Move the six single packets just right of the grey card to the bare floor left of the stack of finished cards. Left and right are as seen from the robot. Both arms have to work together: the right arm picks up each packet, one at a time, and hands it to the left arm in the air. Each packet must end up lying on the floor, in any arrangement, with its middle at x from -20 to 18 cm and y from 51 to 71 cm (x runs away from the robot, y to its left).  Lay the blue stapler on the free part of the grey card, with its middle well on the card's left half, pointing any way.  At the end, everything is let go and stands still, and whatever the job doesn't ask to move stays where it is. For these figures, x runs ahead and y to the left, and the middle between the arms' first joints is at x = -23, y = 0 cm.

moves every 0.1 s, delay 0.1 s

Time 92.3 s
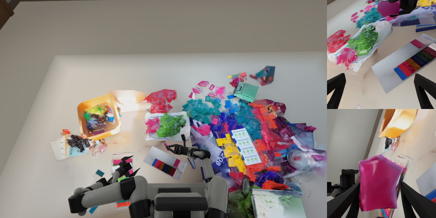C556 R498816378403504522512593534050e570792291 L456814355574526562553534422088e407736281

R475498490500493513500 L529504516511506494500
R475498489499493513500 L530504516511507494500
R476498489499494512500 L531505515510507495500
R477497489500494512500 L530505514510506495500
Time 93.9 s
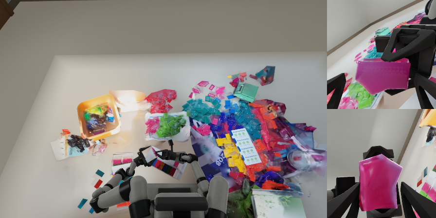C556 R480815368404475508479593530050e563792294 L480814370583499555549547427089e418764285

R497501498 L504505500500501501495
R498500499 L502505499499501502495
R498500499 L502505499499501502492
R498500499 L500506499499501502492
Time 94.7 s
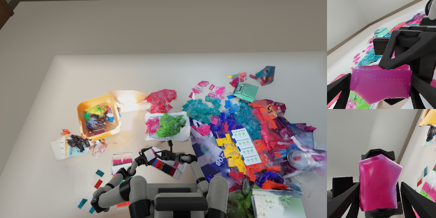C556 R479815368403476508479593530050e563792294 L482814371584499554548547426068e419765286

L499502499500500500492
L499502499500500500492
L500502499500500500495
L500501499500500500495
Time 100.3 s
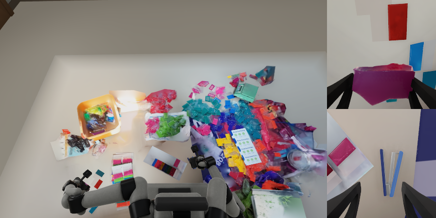C556 R550848366477591534593510536053e590786278 L361849318506599509585500447066e406731281

R501507499500501496500 L489509495496497503500
R500506496 L491506496497498502500
R501505498499501497500 L493505497497498502500
R503507498500501495500 L493505497497497502500
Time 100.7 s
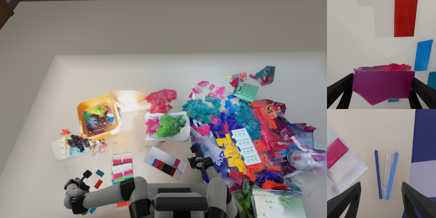C556 R550849366480591536593506535053e586788277 L359852317504600504586499448066e406736281

R502507498500501495500e488506497 L494506498497497502500
R502506498500501495500e487507496 L493506499497497503500
R499505497 L494504498498498502500
R501503498 L495501500
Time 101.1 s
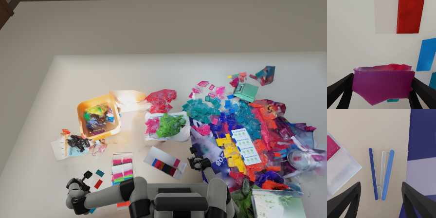C556 R551851366487592537594500534053e584790276 L359855316502600500587498450066e407739281

R501501499 L494498500
R501501499 L494497500
R501501499 L494497500
R501502498 L494498500
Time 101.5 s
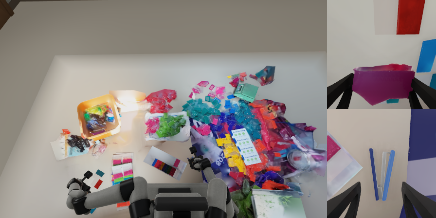C556 R551851366487592537594500534053e583790276 L358855316501600500587499451066e407739281

R501501498 L495498501
L498499500
hold
hold
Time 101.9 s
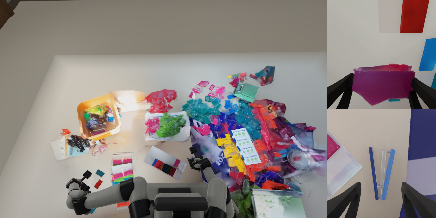C556 R551852366487592536594500534053e583790277 L357855316501600500587499451066e407740281

hold
R499505502
R498509505500502500500
R496512505 L500511500
R496510507501502500500 L500520500
R499509506e487506500 L504524500
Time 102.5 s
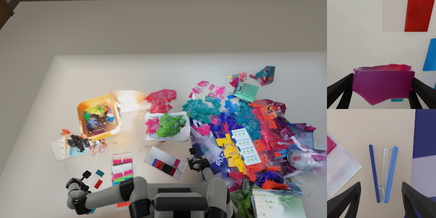C556 R550857365488593534595501532053e581791277 L355857317499600501587501451066e407743281

R499504505e487506498 L507519497
R496505503 L505513498
R499510500 L502508501
R500511501 L500507501
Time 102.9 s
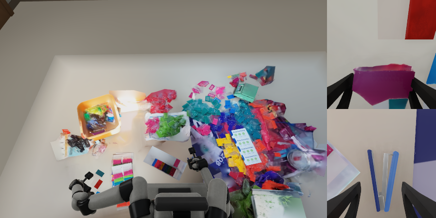C556 R551860367489593535595500531053e578792277 L357863316500600500588500452066e409750282

R500508502 L501506500
R499507502 L504508500
R498505502 L502506501
R497506502e493503499 L501504501
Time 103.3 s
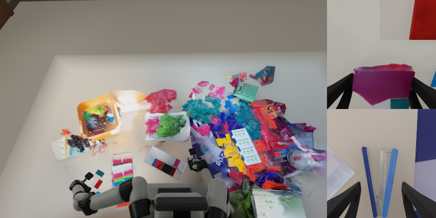C556 R551863367489593534595500531053e577793277 L357865316500600500588500452066e410752282

R498506503e493503499 L502503501
R498504501501501501494 L501502501500500500518
R500502500500501501494 L501501501500500500518
R500500502501501501489 L501500501500501500512
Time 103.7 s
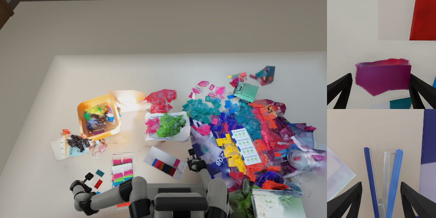C556 R550865366488593534595500532046e575793277 L357866315501600500588499452082e411753282

R500499503501501500489
R500499503501500500489
R500499502501500500489 L501500502
R501500501501500500489 L501500502
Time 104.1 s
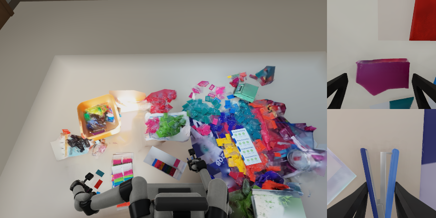C556 R550865367488593535595501531030e575793277 L357866315500600500588499452083e411753282

R501500501500500500489
R501500500500500500489
R501500500500500500494
R501500500500500500494
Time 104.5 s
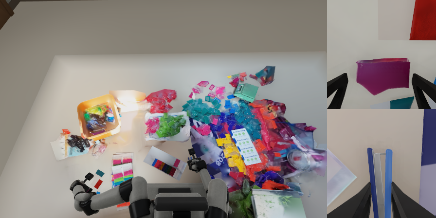C556 R550864367488593536595501531024e575793277 L357866315500600499587499452083e411753282

R500500500500500500494
R500500500500500500505
hold
hold
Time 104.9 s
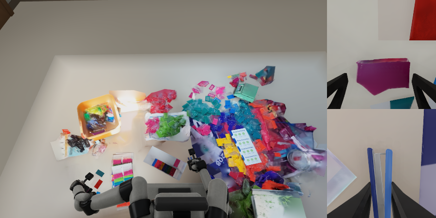C556 R550864367488593535595501531024e575793277 L357866315501600499587499451083e410750282

R499489500 L500491500
R497478501 L501483501
R482465506500497500500 L500471502
R470459510501494500500 L498464501
R466467512502492500500 L501461504
